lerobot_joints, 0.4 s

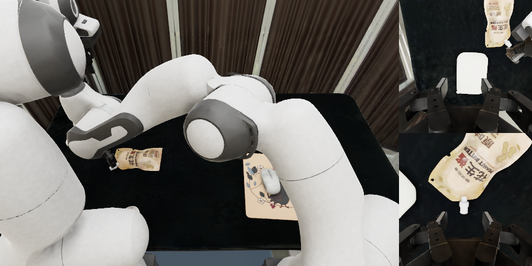R joints 43 49 21 -82 -20 128 72, 363 375 73, 0 0 -100, -73 -69 0, 56. L joints 7 7 11 -111 -1 117 66, 554 433 302, 0 0 -100, -100 3 0, 52. Camera -123 20 825, 64 3 -77, 4 -100 0
{"right_j1.pos": 43.1, "right_j2.pos": 49.3, "right_j3.pos": 21.4, "right_j4.pos": -82.3, "right_j5.pos": -20.5, "right_j6.pos": 127.7, "right_j7.pos": 72.2, "right_grip.pos": 66, "left_j1.pos": 7.2, "left_j2.pos": 6.5, "left_j3.pos": 11.1, "left_j4.pos": -110.9, "left_j5.pos": -1.5, "left_j6.pos": 117.0, "left_j7.pos": 66.0, "left_grip.pos": 61}

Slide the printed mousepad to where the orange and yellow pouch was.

{"right_j1.pos": 42.2, "right_j2.pos": 43.0, "right_j3.pos": 22.9, "right_j4.pos": -82.7, "right_j5.pos": -18.4, "right_j6.pos": 122.0, "right_j7.pos": 71.2, "right_grip.pos": 100, "left_j1.pos": 7.2, "left_j2.pos": 6.5, "left_j3.pos": 11.1, "left_j4.pos": -110.9, "left_j5.pos": -1.5, "left_j6.pos": 117.0, "left_j7.pos": 66.0, "left_grip.pos": 61}
